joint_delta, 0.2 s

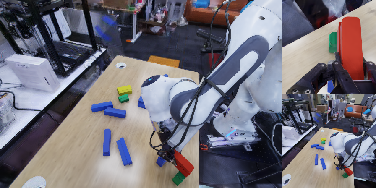R joints 0 4 28 -136 32 121 44, 328 296 131, -43 34 -84, 61 79 0, 32. Camera 467 513 693, 7 -69 -72, -98 -16 5

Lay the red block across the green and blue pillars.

R506528502517497516512468
